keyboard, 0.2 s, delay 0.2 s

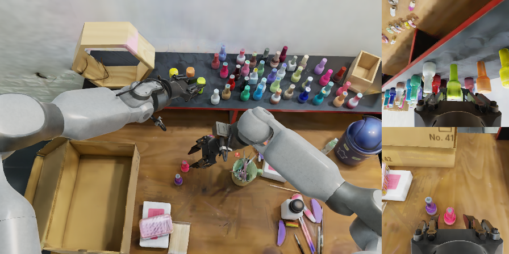R -1 993 366, -58 82 -3, -6 0 100, 49. L 34 857 587, 64 52 56, -65 0 76, 27. Camera 1076, 0 90 44, 100 0 0

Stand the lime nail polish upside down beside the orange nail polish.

R> a3 f4 s1 x14 L> d1 f3 x27
